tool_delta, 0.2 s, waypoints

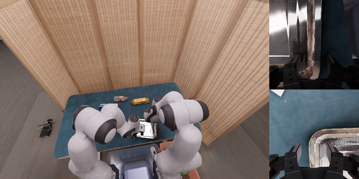R 164 1082 545, -1 100 -1, -14 -1 -99, 45. L -26 1107 401, 0 100 -1, -10 -1 -99, 45. Camera 1131, -2 75 66, 100 3 0

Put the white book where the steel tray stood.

R550502488500501511501 L504496486500500500501
